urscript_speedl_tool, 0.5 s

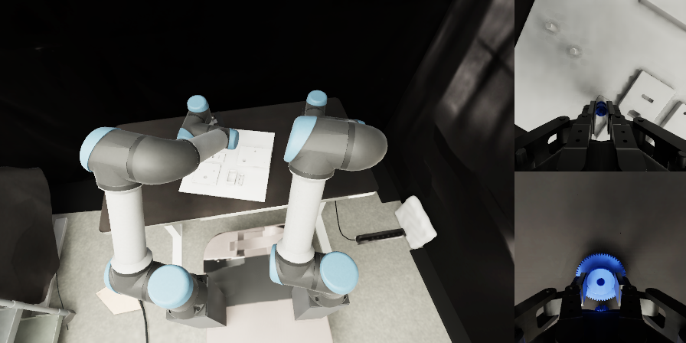R 213 1041 806, 0 100 0, 99 0 -15, 31. L -238 1029 803, 2 100 9, 37 8 -93, 12. Camera 1076, -2 85 53, 100 2 0

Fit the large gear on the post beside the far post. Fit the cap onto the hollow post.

speedl(in_tool([0.000, 0.000, 0.000, 0.00, 0.00, 0.00]), a=5) # right
rq_move(255) # right
speedl(in_tool([0.002, -0.001, 0.001, -0.08, -0.06, 0.00]), a=5) # left
rq_move(255) # left
